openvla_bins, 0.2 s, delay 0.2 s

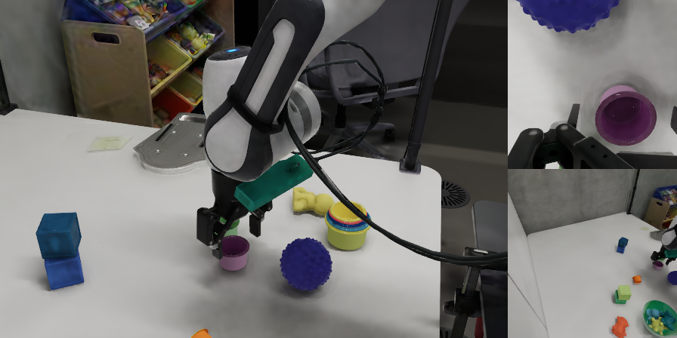R -29 131 939, 1 86 52, -72 37 -59, 85. Camera 646, 0 -85 -52

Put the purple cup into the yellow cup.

128 128 128 128 128 128 133
